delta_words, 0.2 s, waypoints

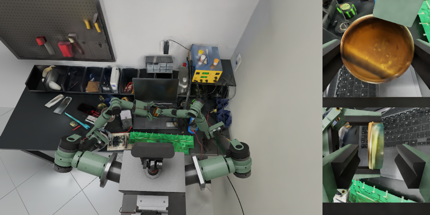R 17 1114 595, -54 74 41, 82 56 8, 44. L -4 1148 612, 81 58 7, -3 17 -99, 69. Camera 1294, 2 87 50, 100 -2 0

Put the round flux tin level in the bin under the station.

R left 5 down 7 away 4 tipaway 0 close 44 L close 40
